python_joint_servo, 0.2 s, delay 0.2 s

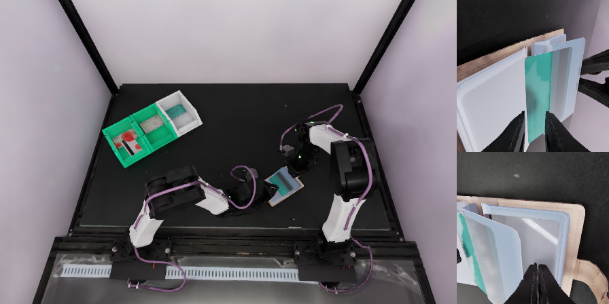R joints 8 108 67 -59 -15 -27, 278 -223 24, -20 22 -95, 53 -79 -30, 0. L joints -66 121 53 39 -9 -93, 223 -153 24, 48 -73 -49, 25 -42 87, 15. Camera -171 -12 956, 51 3 -86, 2 -100 -2
right.servo_j([0.148, 1.893, 1.173, -1.021, -0.260, -0.477])
right.gripper.move(0.000)
left.servo_j([-1.158, 2.113, 0.916, 0.672, -0.153, -1.631])
left.gripper.move(0.015)

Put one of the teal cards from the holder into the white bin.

right.servo_j([0.165, 1.877, 1.145, -0.983, -0.249, -0.444])
left.servo_j([-1.164, 2.094, 0.908, 0.643, -0.166, -1.654])
left.gripper.move(0.016)
